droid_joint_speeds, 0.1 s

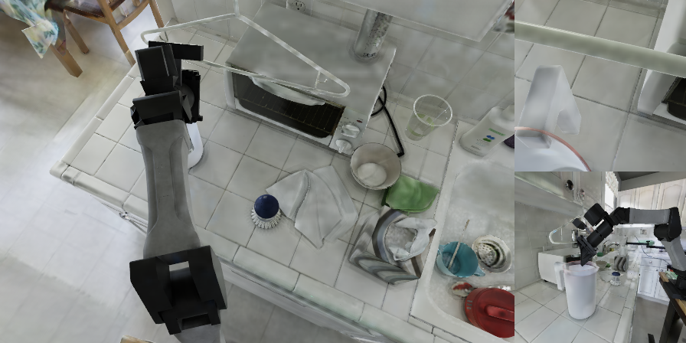R joints 27 128 126 -43 10 14, 516 243 192, 70 17 -69, 18 -98 -5, 8. Camera 155 -15 800, 39 11 -91, 26 -96 -1

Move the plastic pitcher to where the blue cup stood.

[0.00, 0.00, 0.01, -0.02, 0.01, 0.00, 1.00]
